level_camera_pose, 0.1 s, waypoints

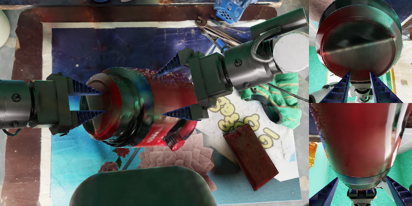R 77 709 172, -76 63 -15, 19 0 -98, 89. L -65 697 146, 80 59 14, -17 0 99, 39. Camera 977, 8 98 21, 100 -8 0
R519677293424563485519500402089 L484674287580559514483500599039

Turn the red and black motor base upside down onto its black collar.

R524681294425565486518500402088 L482675286581558514483500598039
